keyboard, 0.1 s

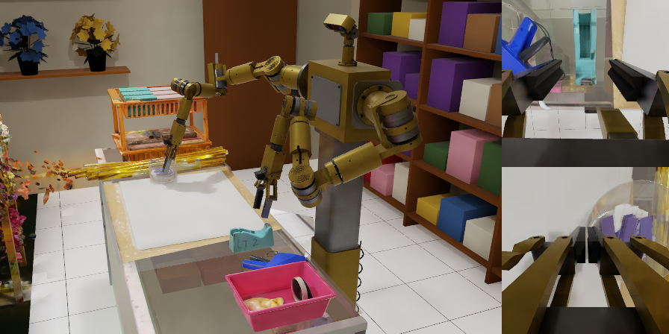R -384 802 2164, -32 94 -13, -36 1 93, 3. L 33 743 1594, -22 97 -8, -34 0 94, 64. Camera 872, 0 34 94, 100 0 0

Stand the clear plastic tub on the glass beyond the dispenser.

R> d2 r13 x3 L> a7 r2 w2 e2 x24
